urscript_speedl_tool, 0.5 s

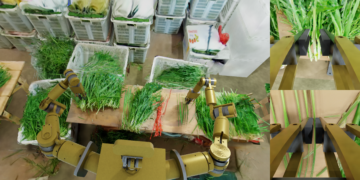R 539 1389 675, 0 100 0, 100 0 -8, 4. L -423 1265 645, 0 100 0, 100 0 2, 18. Camera 1420, 2 86 50, 100 -3 0

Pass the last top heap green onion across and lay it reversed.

speedl(in_tool([0.000, 0.000, 0.000, 0.00, 0.00, 0.00]), a=5) # right
rq_move(254) # right
speedl(in_tool([0.000, 0.001, 0.009, 0.00, 0.00, 0.00]), a=5) # left
rq_move(201) # left
